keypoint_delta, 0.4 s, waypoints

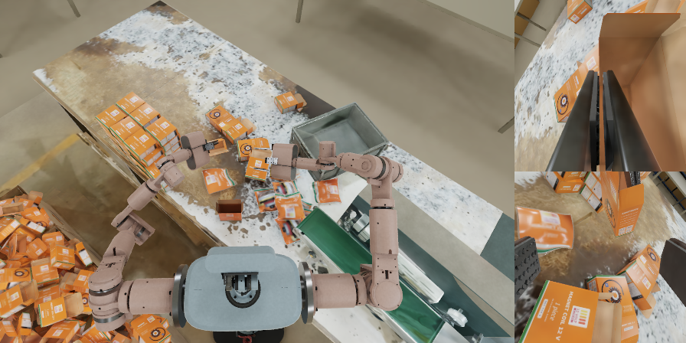R 23 1132 686, -81 45 37, 6 -56 82, 82. L -176 1148 780, 49 55 67, 23 66 -72, 2. Camera 1376, 2 88 48, 100 -2 0

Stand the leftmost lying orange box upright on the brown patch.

R500500500500500500500500500 L551469476542502447552510443
